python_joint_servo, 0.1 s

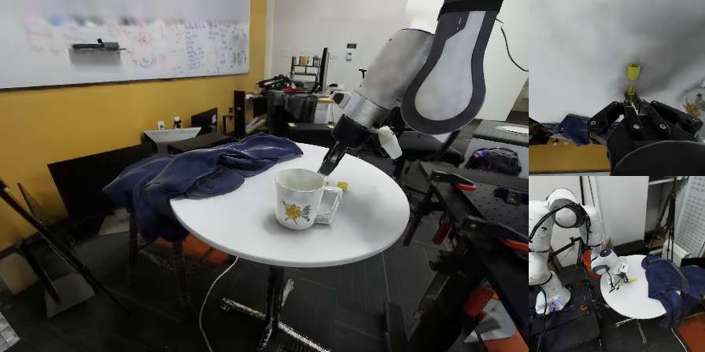R joints -7 31 6 -151 9 204 -9, 488 -24 19, 38 -2 -93, 6 100 1, 15. Camera 460 521 282, 27 -85 -45, -94 -33 4
arm.servo_j([-0.129, 0.542, 0.104, -2.628, 0.150, 3.555, -0.155])
arm.gripper.move(0.015)

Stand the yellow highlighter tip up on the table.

arm.servo_j([-0.100, 0.530, 0.077, -2.592, 0.168, 3.471, -0.165])
arm.gripper.move(0.000)
